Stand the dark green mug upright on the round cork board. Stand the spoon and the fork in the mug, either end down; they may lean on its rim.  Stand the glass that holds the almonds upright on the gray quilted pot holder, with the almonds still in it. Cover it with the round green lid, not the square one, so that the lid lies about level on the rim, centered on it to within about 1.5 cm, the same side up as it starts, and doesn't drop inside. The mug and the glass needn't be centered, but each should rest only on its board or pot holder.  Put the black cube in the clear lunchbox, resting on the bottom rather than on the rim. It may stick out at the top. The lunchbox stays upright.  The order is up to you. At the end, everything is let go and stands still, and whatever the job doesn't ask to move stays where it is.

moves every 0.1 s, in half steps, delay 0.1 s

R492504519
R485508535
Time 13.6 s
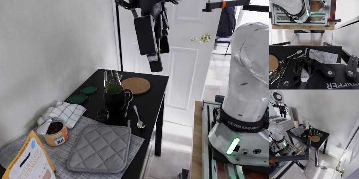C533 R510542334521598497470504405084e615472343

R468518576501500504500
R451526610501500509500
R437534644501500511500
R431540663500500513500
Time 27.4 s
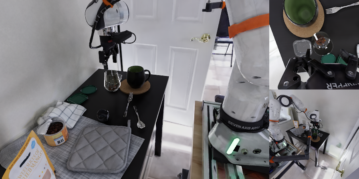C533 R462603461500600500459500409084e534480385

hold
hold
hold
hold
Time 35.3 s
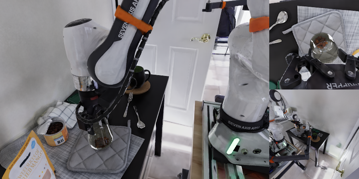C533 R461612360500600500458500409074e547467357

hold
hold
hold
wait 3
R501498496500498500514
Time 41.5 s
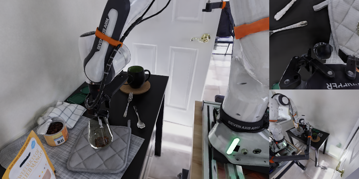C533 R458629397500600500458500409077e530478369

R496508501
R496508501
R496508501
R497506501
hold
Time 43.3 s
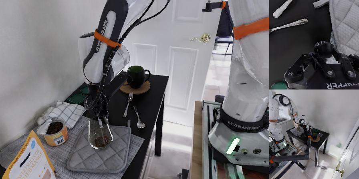C533 R457630397500600500458500409046e529479369

R504500495
R504500495
R504500495
R504500495
R504500495
R504500495
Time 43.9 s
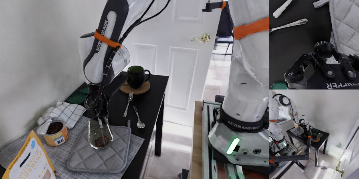C533 R457630397499600500458500409046e529478369

R503500497
R503500497
R503484503
R501466509
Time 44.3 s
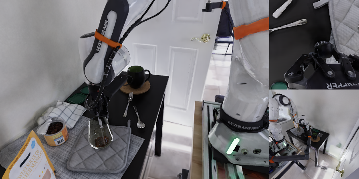C533 R457630397499600500459500409046e529478369

R503438539
R503414570501500498460
R506410621501500498460
R510416664501500498467
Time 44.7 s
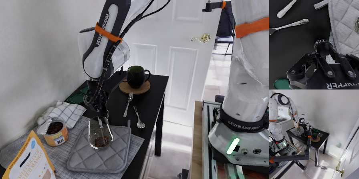C533 R457624399499600500459499409029e532476369

R513440695501500498475
R511462702501500498480
R507482701501498498489
R500496697
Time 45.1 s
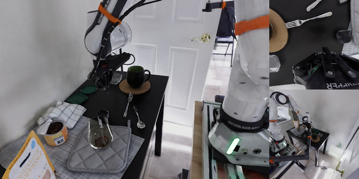C533 R460614424499600500458500409001e537475375

R493508697
R490512700
R490514702
R491514705
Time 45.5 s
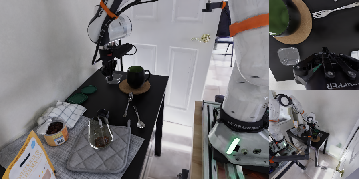C533 R462613449499600501459500409000e535480384

R491516690
R491518677
R490522639
R489524610
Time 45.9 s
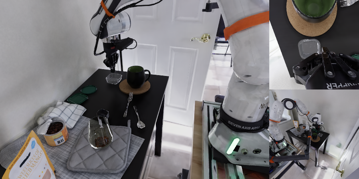C533 R463614473499600501459500409000e531488394

R488520572
R490514547
R492506533
R496502528
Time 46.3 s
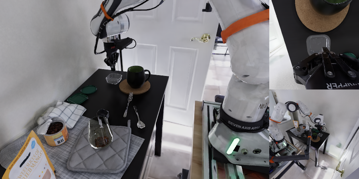C533 R461617481499600501459501409000e529494399

R499500525
R499500523
R501500523
R502502520
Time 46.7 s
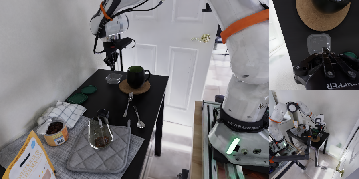C533 R461617482500600500459500409000e528496400

R502502513
R501502504
hold
R499498496
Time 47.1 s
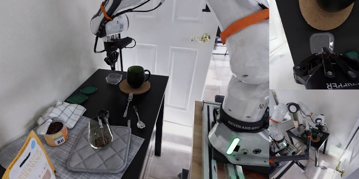C533 R461617485500600500459500409000e528497401

R499496496
R499496496
R499496496
R501498496
R501498496
R501498496
R503498497
R503498499
R503498499
R504498499
R502492480500502500540
R502484461500502500540
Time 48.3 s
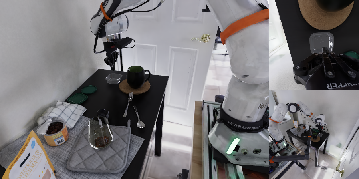C533 R461617485500600500459500409001e528497401

R499482416500502500540
R498480378500502500540
R497484340502502501540
R500486318504502501540
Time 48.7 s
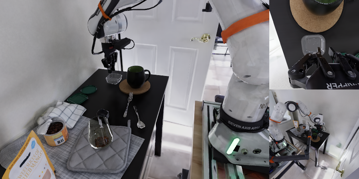C533 R459616474500600498460499409032e528493396

R505490307504502501540
R510490304506502502533
R514488307506502502525
R513488309506502502516
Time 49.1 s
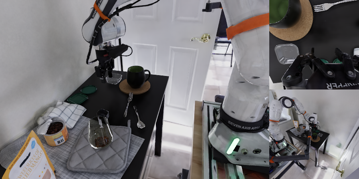C533 R457616446501600497459498409065e530483384

R510488313508500502508
R507488314508500502500
R505492330508500502500
R504496346507500504500
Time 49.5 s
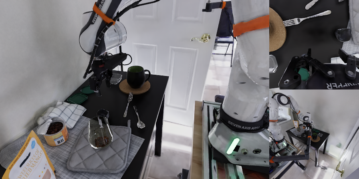C533 R457616417502600497459498409078e535476374

R503500388507500504500
R503506423507500504500
R501504465505500504500
R499500489505500506500
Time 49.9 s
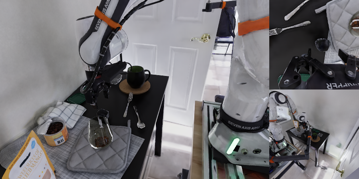C533 R458617398502600498459499409078e537473368

R495496503505500506500
R494494506505500506500
R492492506505500506500
R492492506505500506500
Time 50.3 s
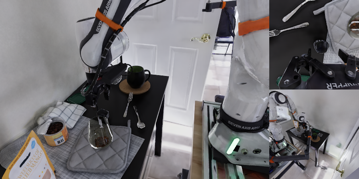C533 R458618397502600498459499409078e537473367

R496494505
R499496502
hold
hold
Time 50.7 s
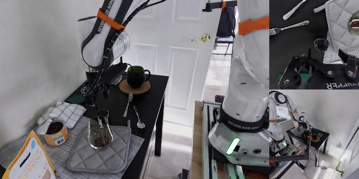C533 R457617398500600499459499409078e538472367

hold
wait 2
R498512499
R499522497
R497546497
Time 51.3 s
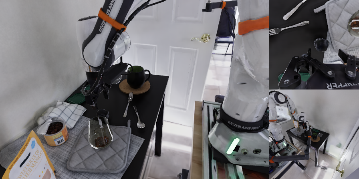C533 R457617397500600500459500409078e538472367

R497566497
R494578498
R494582500
R491570501
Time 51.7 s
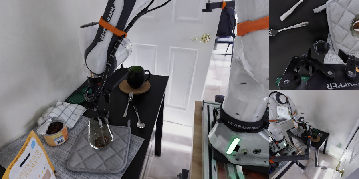C533 R458623396499600500459500409078e535474368

R489558503
R486538504
R484524505
R484516505
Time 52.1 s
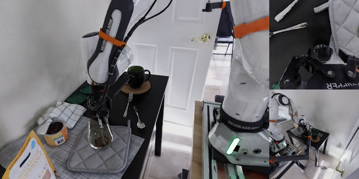C533 R459629396500600500459500409078e531477370

R484514505
R486514504
R489514503
R493512502
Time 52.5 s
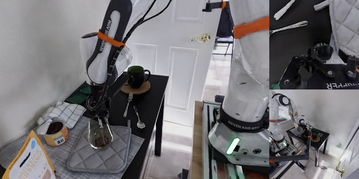C533 R458630397499600500459500409078e530478370

R496508501
hold
hold
R503496499
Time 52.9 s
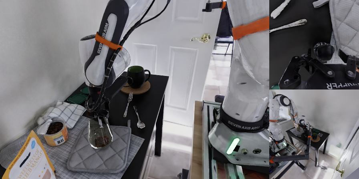C533 R457632397500600500458500409078e528479370

R503496499
R503496499
R503496499
R503496499
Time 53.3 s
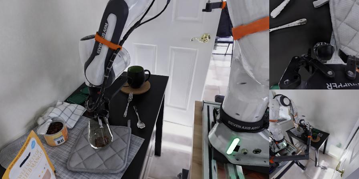C533 R457632397500600500459500409078e528480370

R503496499
R503496499
R503496499
R503496499501500498460
R503496499501500498460
R503496499501500498460
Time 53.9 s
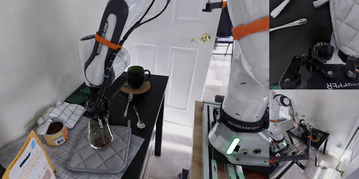C533 R457632397500600500459500409070e528480370

R503496499501500498460
R503496497501500498460
R505500497501500498460
R503500499502500501460
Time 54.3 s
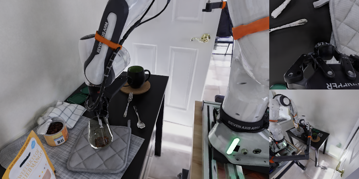C533 R457631397500600500459500409048e528479370

R503500499502500501460
hold
hold
hold
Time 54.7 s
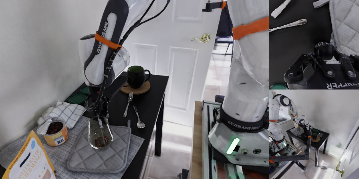C533 R457631397500600500459500409048e528479370

hold
hold
hold
hold
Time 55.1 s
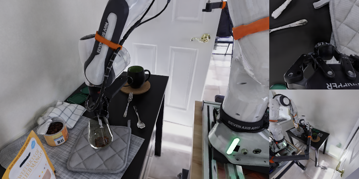C533 R457631397500600500459500409048e528479370

hold
hold
hold
hold
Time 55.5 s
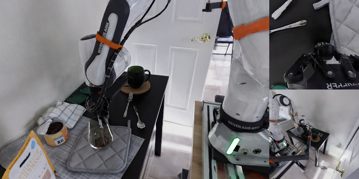C533 R457631396500600500459500409048e529479370

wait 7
R498482506
R499464510
R500442542
R505426571
R515432615
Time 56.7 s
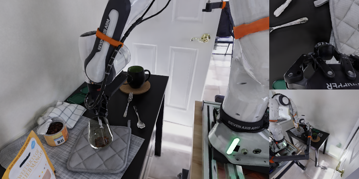C533 R456627399498600501458500409048e531478370

R517442650497498495490
R518462671495496494490
R516478679495496494490
R510490677495496494490
